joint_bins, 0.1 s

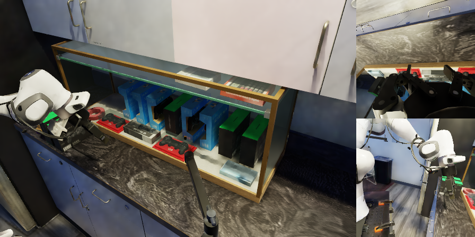R joints 81 48 -92 -137 41 145 5, 520 -170 183, 17 -43 -89, 71 68 -18, 84. Camera -252 -552 793, 83 8 -56, 6 -100 -6

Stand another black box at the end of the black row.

125 133 125 126 149 125 107 244
